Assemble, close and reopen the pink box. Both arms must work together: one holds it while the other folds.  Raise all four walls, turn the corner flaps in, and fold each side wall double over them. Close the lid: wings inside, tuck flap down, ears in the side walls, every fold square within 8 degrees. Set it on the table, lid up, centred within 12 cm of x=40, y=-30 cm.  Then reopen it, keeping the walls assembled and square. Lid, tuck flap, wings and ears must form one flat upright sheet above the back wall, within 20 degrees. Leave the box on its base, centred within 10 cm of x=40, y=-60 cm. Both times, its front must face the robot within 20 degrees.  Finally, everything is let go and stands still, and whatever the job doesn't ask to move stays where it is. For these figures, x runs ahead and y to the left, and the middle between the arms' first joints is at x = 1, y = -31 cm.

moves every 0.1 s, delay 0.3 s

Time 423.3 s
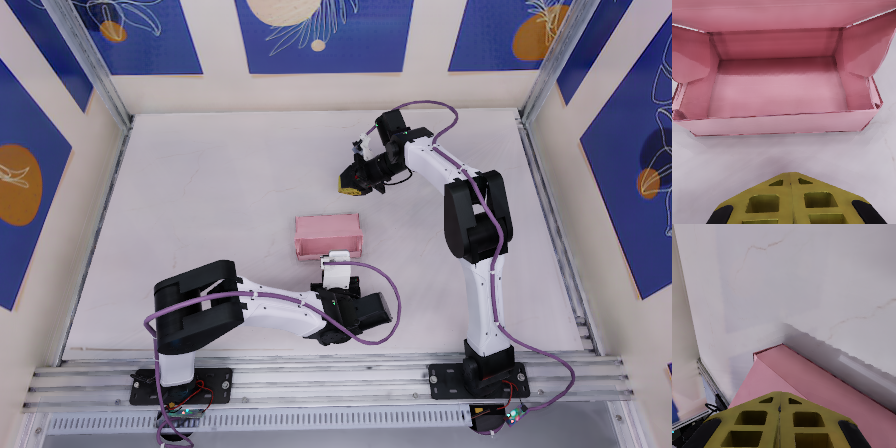C560 R500719398424565494564576506000 L499727351494548587600501506000

R497529491491493491500 L494508506503500503500
R498528489491493492500 L491511504501499504500
R501523487492495493500 L489514503499499505500
R503519487493496495500 L488515503499499506500
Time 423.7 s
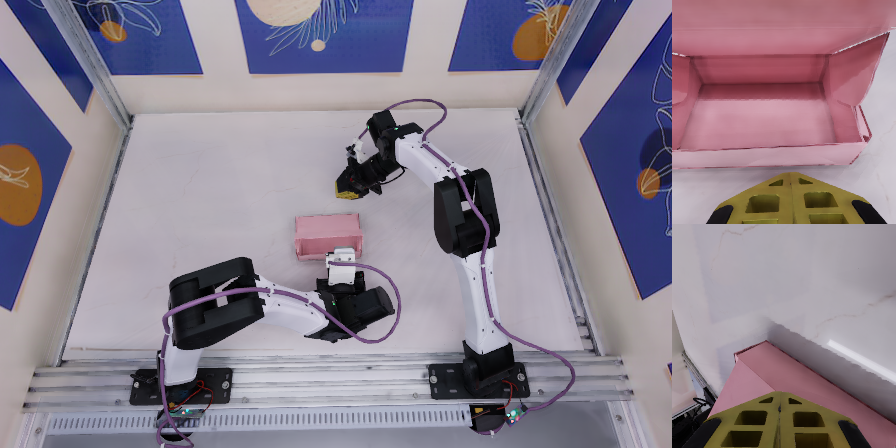C560 R498724398429569487569572506000 L502727357496539592600498505000

R504516488494497496500 L489514502499499506500
R502516488494496496500 L493509502499500504500
R500519487493496496500 L497503501
R499521485492495496500
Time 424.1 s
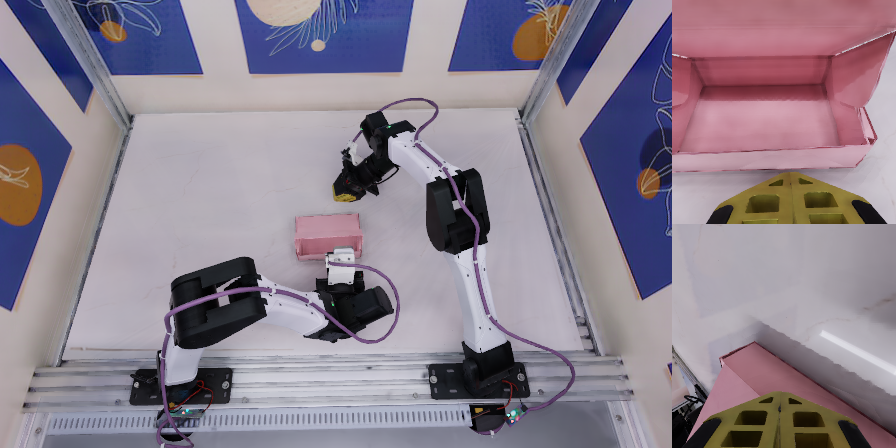C560 R498727397432572483572569506000 L500728357495538592600500506000

R499523483491495496500
R500521484492495496500
R502518486493496496500
R502515488494497497500
